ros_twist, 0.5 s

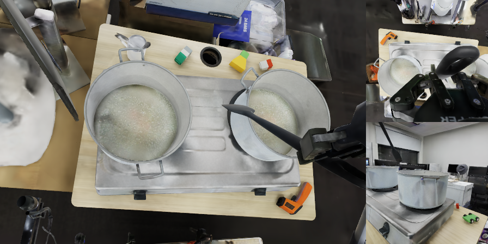R 349 -100 616, -14 0 -99, 0 100 0, 33. Camera 306 200 983, 24 -24 -94, -5 -97 23

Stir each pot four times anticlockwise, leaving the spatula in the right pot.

twist: {linear: {x: -0.011, y: -0.128, z: -0.011}, angular: {x: -0.01, y: 0.01, z: -0.23}}
gripper: {position: 0.000}
